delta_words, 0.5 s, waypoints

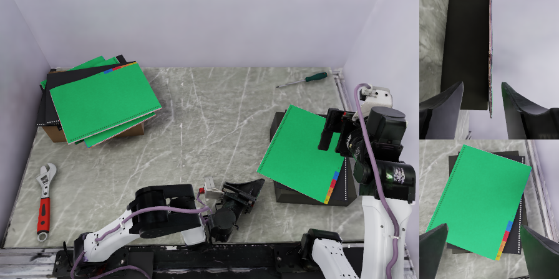R 340 659 422, 11 53 84, 99 1 -14, 87. L 166 898 394, 46 2 89, 2 -100 1, 46. Camera 971, 2 85 52, 100 -2 0

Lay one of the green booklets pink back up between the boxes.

R right 0 L right 31 up 8 away 43 tipright 1 close 1
